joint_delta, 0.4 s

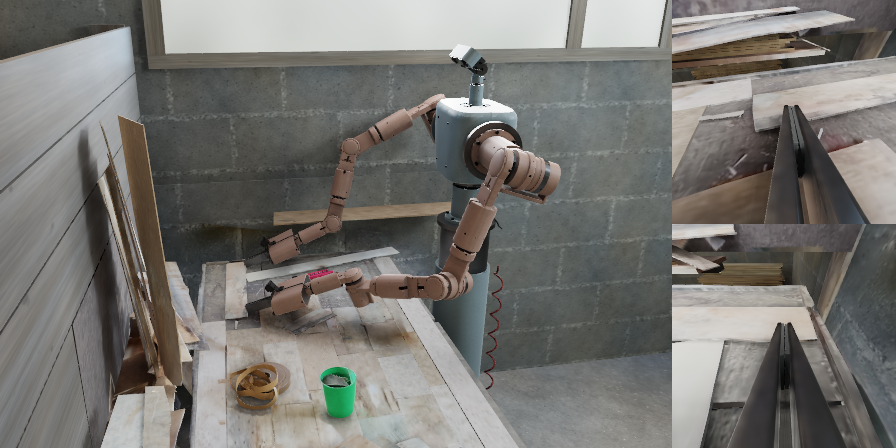R joints -28 93 111 47 -1 -52 -21, 710 -187 16, 92 4 -40, 5 -100 1, 0. L joints -108 -93 142 -59 64 35 -89, 691 150 17, 92 -17 -36, -18 -98 0, 0. Camera 600 1777 870, -9 -93 -34, -100 10 0

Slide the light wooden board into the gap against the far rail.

R498500500497497498500500 L493497497513504494493500
